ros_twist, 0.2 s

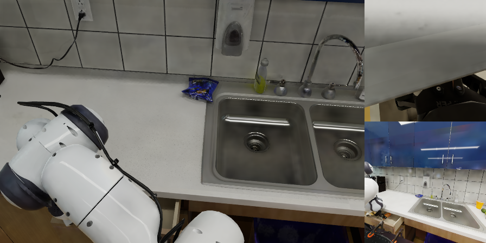R 421 325 48, 50 -18 -85, -26 -97 5, 58. Camera -197 -7 1177, 69 7 -72, 9 -100 0

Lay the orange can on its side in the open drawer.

twist: {linear: {x: 0.000, y: 0.001, z: -0.002}, angular: {x: 0.00, y: 0.00, z: 0.00}}
gripper: {position: 0.018}
